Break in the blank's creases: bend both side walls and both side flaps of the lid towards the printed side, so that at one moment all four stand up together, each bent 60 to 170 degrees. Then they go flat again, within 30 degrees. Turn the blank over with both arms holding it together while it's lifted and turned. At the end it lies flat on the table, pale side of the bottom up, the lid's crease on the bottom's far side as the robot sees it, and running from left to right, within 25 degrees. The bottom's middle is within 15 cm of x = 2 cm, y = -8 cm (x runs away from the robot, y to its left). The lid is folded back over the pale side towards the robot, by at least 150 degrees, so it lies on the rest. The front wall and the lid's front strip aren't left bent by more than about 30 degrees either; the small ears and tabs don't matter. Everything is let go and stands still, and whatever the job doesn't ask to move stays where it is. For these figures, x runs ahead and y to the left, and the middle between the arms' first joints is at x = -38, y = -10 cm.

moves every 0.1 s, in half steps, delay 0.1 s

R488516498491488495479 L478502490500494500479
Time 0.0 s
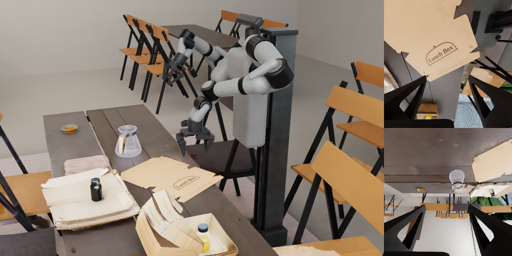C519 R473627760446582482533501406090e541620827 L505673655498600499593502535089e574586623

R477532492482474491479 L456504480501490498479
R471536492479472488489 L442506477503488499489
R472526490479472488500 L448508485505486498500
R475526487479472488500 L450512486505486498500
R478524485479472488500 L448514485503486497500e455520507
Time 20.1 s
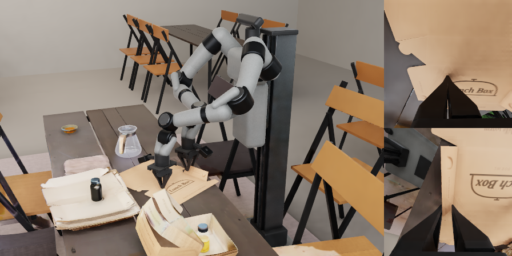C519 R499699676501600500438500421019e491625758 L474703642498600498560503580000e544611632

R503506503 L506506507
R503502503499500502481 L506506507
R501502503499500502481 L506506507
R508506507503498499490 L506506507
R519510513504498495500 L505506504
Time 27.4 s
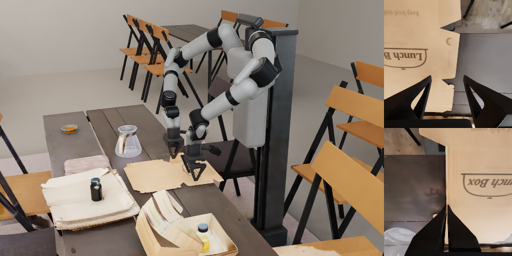C519 R483697701499600499533499406002e488604781 L504695653497600505535505407067e562585627

hold
hold
hold
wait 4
R499504502 L501508503501504498500
R499508502 L504518508501506498500
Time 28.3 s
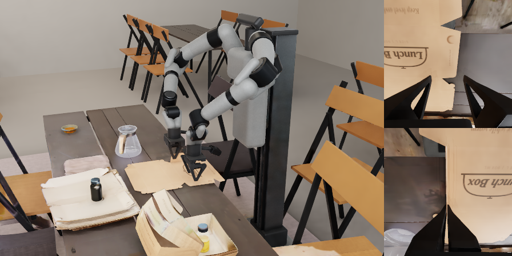C519 R484697701499600499534499406002e488604781 L504696653497600504535505406067e561586627

R499506502500500500540 L503520510
R497504501500500500540 L503518510
R508504496493500495535 L499516502
R518504492488502493515 L497514501
R515508488491502495500 L499512504
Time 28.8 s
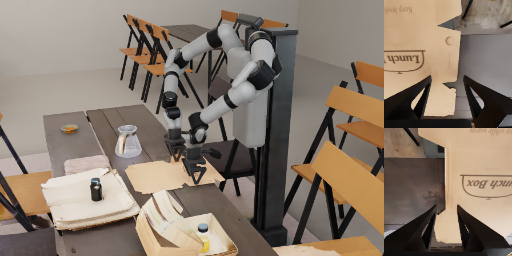C519 R486698700502600495535495406045e488605781 L505700653499600504533504406067e560588627

R507510488 L498510506
R502512488 L499508504
R498508489 L499504504
R496510494 L499504502
R495512496 L497506501
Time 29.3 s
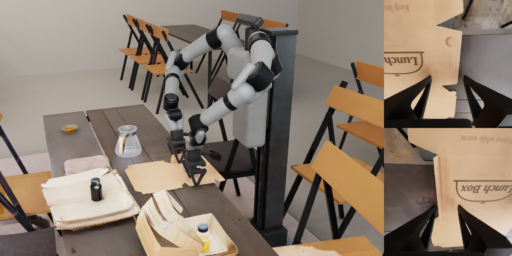C519 R488700699502600495535494406046e488607781 L505701653499600504533504406067e559589627

R494512498 L499506502
R496510499 L499506504
R494510498 L499506504
R496510499 L499508504
R496510499 L497506503
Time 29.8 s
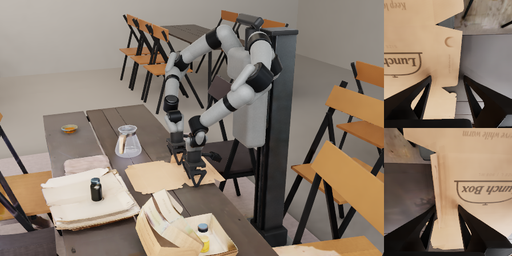C519 R487702699502600495535495406046e488608780 L505703653499600504533504406067e559590627

R496506499 L499504504
R496504499 L499502504
R496504499 L499502504
R496504499 L499502504
R496504499 L499502504
R496504499 L499502504
R498504499 L497502503
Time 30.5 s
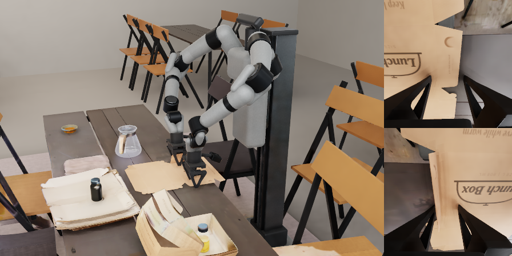C519 R487702698502600495534494406046e488609779 L505703653499600504533504406067e559590627

R498504499 L499502504
R498504499 L499502504
R498504499 L499502504
R498504499 L499502504
R498504499 L499502504
R498504499 L499502504
R499498497 L497502501
R502492494504502501500 L498502499502498501500
R505494485
R510496478
R508498484
R503502492
R500504494
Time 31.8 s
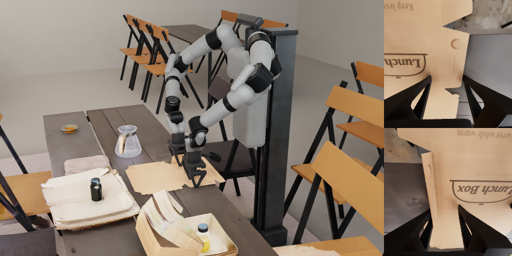C519 R489701694501600495534495406046e487609777 L505703653499600504533504406067e559590627

R503506492
R502504494 L497502503
L495500509
L493500514
L491498520
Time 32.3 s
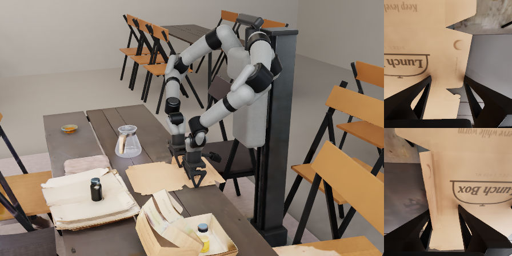C519 R489702694501600496534496406046e487610776 L505703653499600504534504406067e559590627

L491496520
L490496516
L492494516
L492494516
L491486518
L492480521
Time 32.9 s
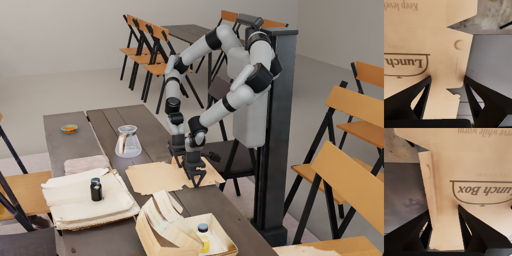C519 R489702694501600496534496406046e487610776 L504703653499600503534503406068e558590627

L494476523
L493472525
L493472525
L493474525506502502500
L492474527
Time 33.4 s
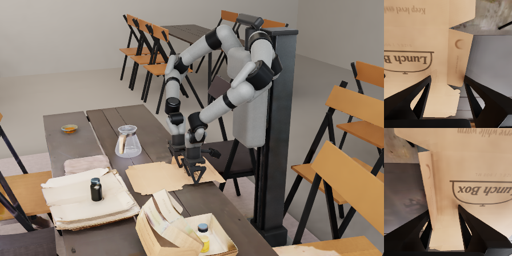C519 R489702694501600496534496406046e487610776 L504698655499600502535502406068e559587627

L492474529
L501476504
L511478476
R494500504 L511496459
R494500504 L508516460
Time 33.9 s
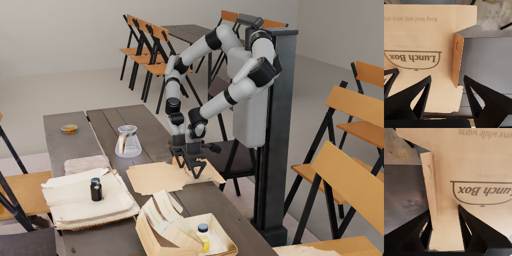C519 R490702693502600496534496406046e487611776 L505694654499600505533505406068e560586627

R494500504 L503534480
R497500503 L505546498
L498532516
L491514531
L490494522500500500477
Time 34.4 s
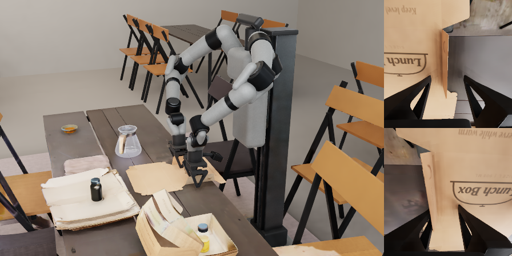C519 R490702693502600496534496406046e487611776 L505701652498600504533504406068e560588627

L495486515498498499477
L493482519500500500489
L488482521
L489486519
L490490516
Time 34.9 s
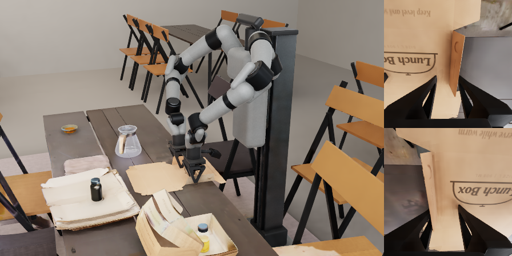C519 R490702693502600496534496406046e487611776 L504699656500600504534504406044e559588627

L491492514
L491492512497500501500
L490490516
L492490516497500501500
L493492514
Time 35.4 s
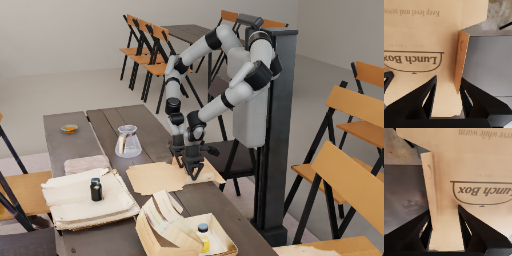C519 R490702693502600496534496406046e487611776 L503698658500600502534502406044e558588627

L495494513
L497496509
L498496506
L498496506
L498496506
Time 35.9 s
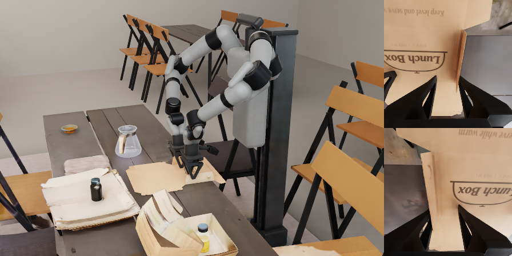C519 R490702693502600496534496406046e487611776 L503698660500600502534502406044e557588628

L497496503
hold
hold
hold
R492486504500500500510 L498500493498500499511
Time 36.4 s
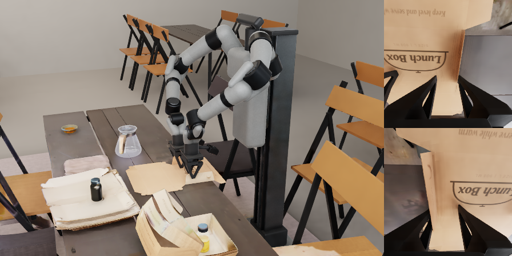C519 R489702693502600496534496406048e487610776 L502698660500600502534502406047e557588628

R488474509500500500510 L496500488498500499511
R462470505500498500535 L472492477500500500535
R439472497498498499530 L450486467502498501530
R448484498500502500518 L453486477501498503517
R453492500 L458494487502498501500
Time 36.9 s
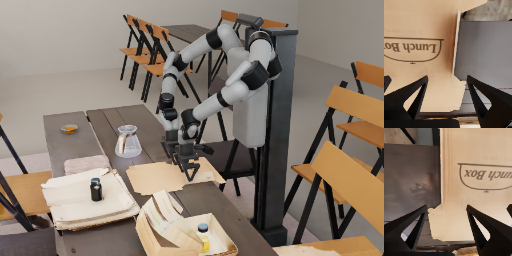C519 R478697694499600496533496406084e487607776 L495695654499600500535501406083e554589629

R449494500501496496500e497512490 L450498486
R450492497e498514493 L452496485
R453498500 L458502491504500501500
R453506506 L455510490505500498500
R452500504 L457506489
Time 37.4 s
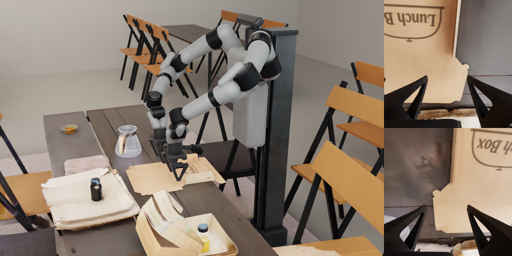C519 R467696695502600497535496406085e486608773 L484695651499600502536502407083e547591631

R455496501 L459504496
R461500496 L463510495
R449500499498498499500 L457510489504498501500
R477500500 L477508498
R486500497e500514494 L485510499
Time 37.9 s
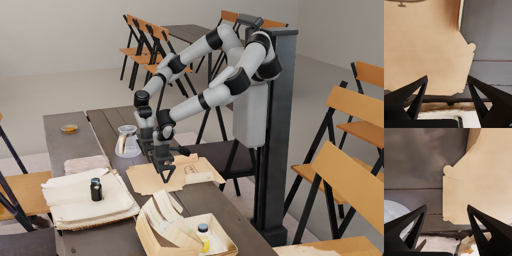C519 R455695696501600497535496406085e485609769 L474695649498600503536503407083e540595634

R482502496e499516491 L482510496
R478504503 L479506494
R487508506 L484506498
R489502500 L490508498
R491500497 L492508497
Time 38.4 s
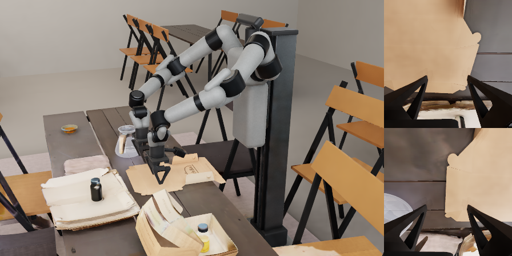C519 R450695696501600496536496407085e484610767 L469695648498600503536503407083e536597637

R492500497 L494506498
R492502499 L492506497
R492502499 L492506497
R494502498 L494506500
L498506499
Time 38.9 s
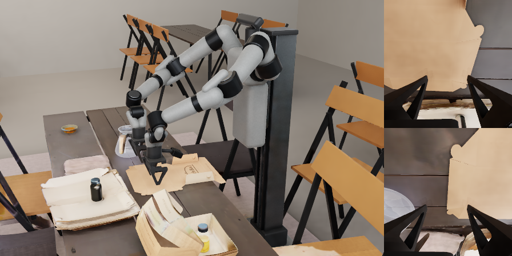C519 R447695696501600496536496407085e484611765 L467696647498600503536503407083e534599638

R503502497 L501506498
R503502499 L503506497
L503506499
L503504499
L503504499
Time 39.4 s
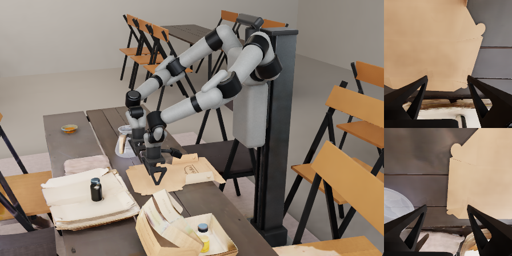C519 R447696696502600496536496407085e484611764 L467696647498600503536504407083e534599639

L503504499
hold
hold
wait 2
R523500489500504500500 L517502489500502500500
R546502479500506500500 L533504480500506500500
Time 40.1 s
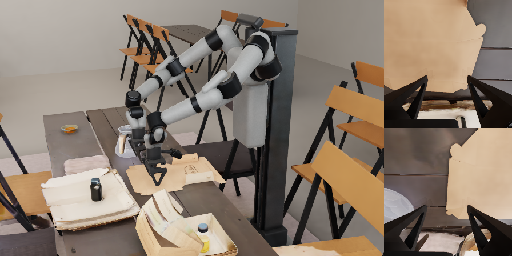C519 R448695695501600495534495406085e484611765 L467696647498600504536505407083e535599638

R542504485 L528504481
R532508493502504501500 L527504480498504499500
R529508496504508501500 L524502487
R541506492 L526502486500504500500
R527506497 L518502485
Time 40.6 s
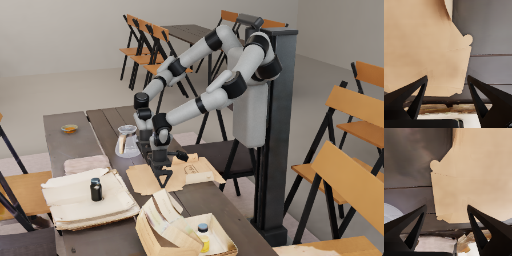C519 R458696689501600494532494405085e485612767 L474697644499600505532505405083e538598635

R512512502 L509510493
R505522508 L504516501
R505524508e505522504 L502520501
R501518509e503516503 L501514503
R502512505 L501512503
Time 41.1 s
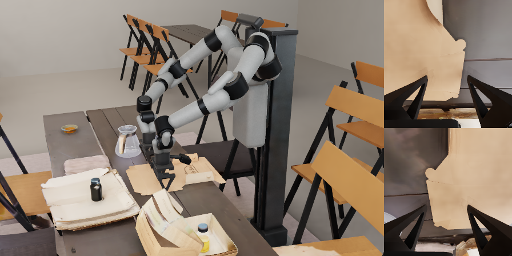C519 R459700690502600495531494405085e486614767 L475700642499600504531504405083e539599635

R501510504 L499510504
R501508504 L499510502
R501508503 L499508502
R502508501 L497508501
R502510501 L497508503
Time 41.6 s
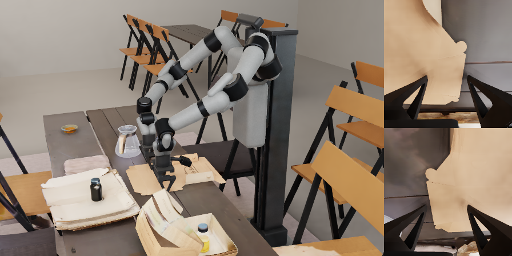C519 R459701690501600496531496405085e486616767 L476702642499600504531504405083e539600635

R502508501 L497508503
R502506501 L497506503
R502506501 L497506503
R502506501 L496506501
R501504503 L496506501
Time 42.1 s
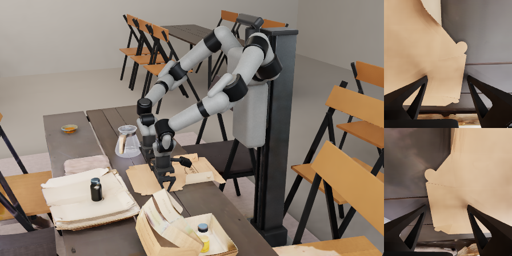C519 R459702690501600496532496405085e486616767 L476703642500600504531504405083e539601635

R502504501 L495506502
R502504501 L495506502
R501504503 L495506502
R501506503 L497506503
R502504501 L495506502
R501506503 L495506502
R501504503 L495506502
R501506503 L495506502
R502504501 L497506501
R501504503 L497506503
R501504503 L495506502
R500504500 L497504501490500498500
R501502498 L497502501481500495500
L495500509484500496500
L496502511494500500500
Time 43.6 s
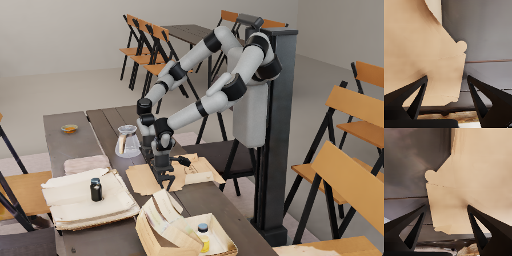C519 R459702690501600496532496405085e486616766 L474702642501600497532497405083e538600636

L499506515
L500506517
R502502494 L501504515
R503500491 L501506515
R505500485 L503506514
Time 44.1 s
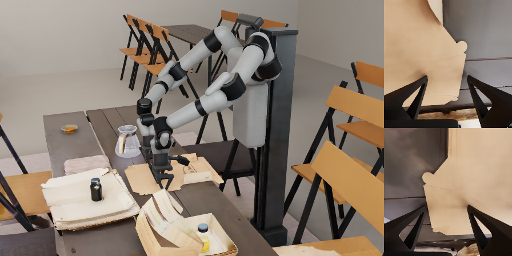C519 R459702690501600496532496405086e486616766 L474702643500600496533496406083e537600636

R507498481 L504506512
R506496483 L505506510
R506494483 L505506510
R506494483 L505504510
R506492483 L505504510
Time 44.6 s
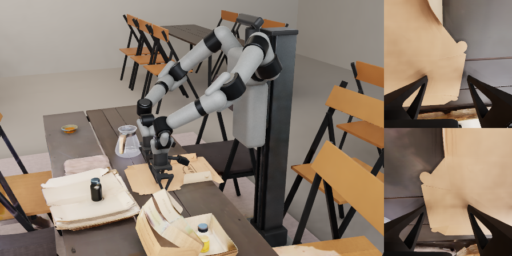C519 R459702689501600498531497405086e486616765 L474702643500600496533496406083e537600636

R506484483 L505506510
R507474481 L505506510
R509470482 L505506510
R510466478 L505504510
R510466478 L505506510
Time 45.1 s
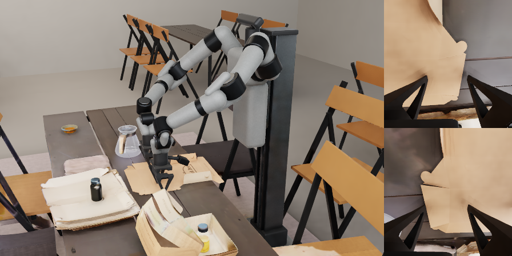C519 R459699689501600498530498405086e486615765 L474702643500600495533496406083e537600636

R512466479 L505506510
R513466477 L505506510
R513468477 L505506510
R506472500e500498517 L505506510
R497476525e501496532 L505506510
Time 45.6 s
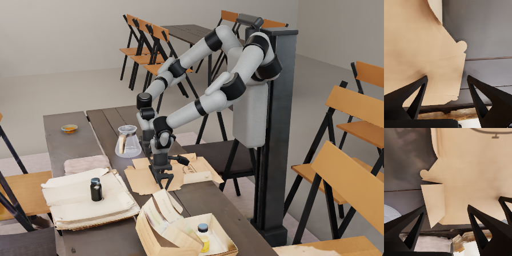C519 R460692685501600495531495405086e485613766 L474702643500600495532496406083e537600636

R491504542 L505506510
R483532551 L505506510
R492540527 L505506510
R498540510 L505506510
R505530493 L505506510
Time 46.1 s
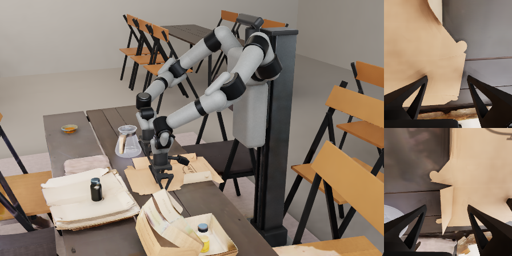C519 R458698693501600496531496405086e486615769 L474702643500600495532496406083e537600636

R509518480 L505506510
R510498472 L505506510
R507484475 L505504510
R503474480499502502490e499502497 L505506508
R502470484501502503490e500500500 L505506508
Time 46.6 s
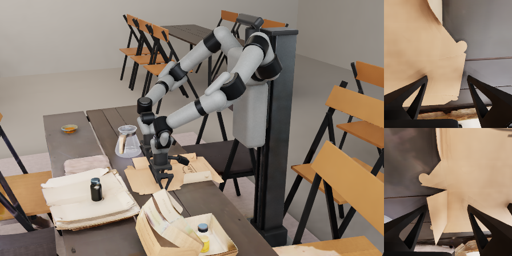C519 R460699688501600496531496405081e486617767 L474702644500600496532496405083e537600636

R504472484500502500482 L504504506
R505482491503500499487 L505504504
R503486491502500501477 L505504504
R502488490499500502485 L505504504
R504512489500500500493 L507498498508502501500
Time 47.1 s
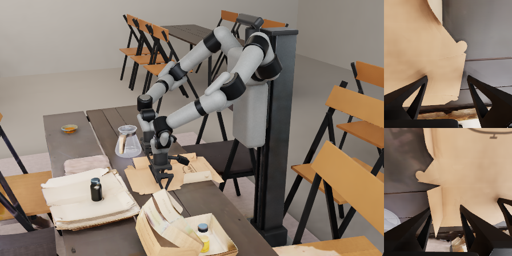C519 R460695686501600496530495405044e486618766 L474702644500600496532496405083e537600636

R505534485 L508492490518502502500
R509536480 L507496481514500503500
R512528479 L501500468
R510512474 L498502476
R509502476 L497504478
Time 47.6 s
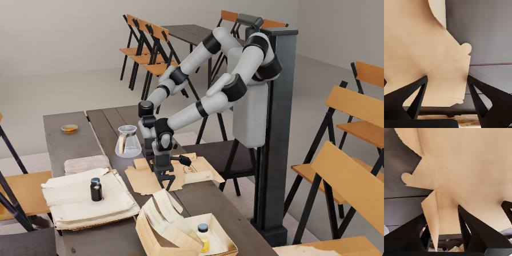C519 R461702682501600497530497405047e487621761 L475702645500600505529505405083e538601636

R511500476 L499504478
R514500473 L499504478
R515500476e506516489 L497500486
R518500481e504516495 L496500492
R518502485 L496498499
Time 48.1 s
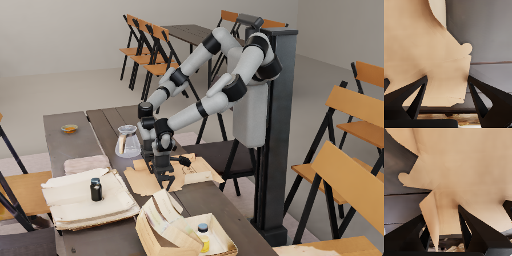C519 R460702680500600497529497404047e487622759 L475703644499600504531504405084e538601636

R518500485 L494498504
R517500487 L494496504
R517500487 L496494505
R517500487 L496492505
R517500487 L494492504
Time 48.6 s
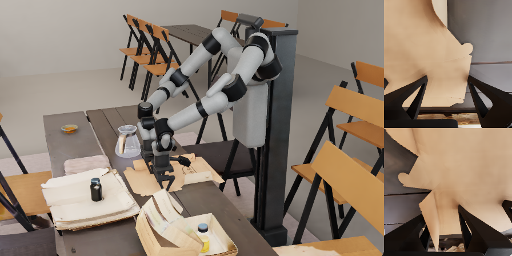C519 R460702680500600497529497404047e487623759 L475703644499600503531503405084e538601636

R517500487 L494482504
R517500487 L493474506
R517500487 L492468510
R517500489 L489466513
R517500489 L487464512
